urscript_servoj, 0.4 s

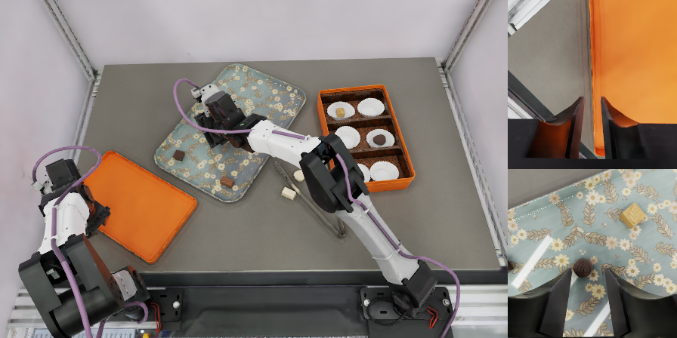R joints 45 148 123 -13 8 4, 476 149 35, 62 46 -64, 60 -80 0, 46. L joints 29 69 35 -35 -11 -26, 186 431 54, 22 35 -91, 84 -55 -1, 23. Camera -166 6 951, 49 3 -87, 0 -100 -4
servoj([0.7879, 2.5855, 2.1405, -0.2324, 0.1322, 0.0739]) # right
rq_move(129) # right
servoj([0.5105, 1.2001, 0.6195, -0.6079, -0.1915, -0.4486]) # left
rq_move(193) # left

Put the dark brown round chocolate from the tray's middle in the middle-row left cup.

servoj([0.7968, 2.5823, 2.1686, -0.2261, 0.1442, 0.0765]) # right
rq_move(130) # right
rq_move(194) # left
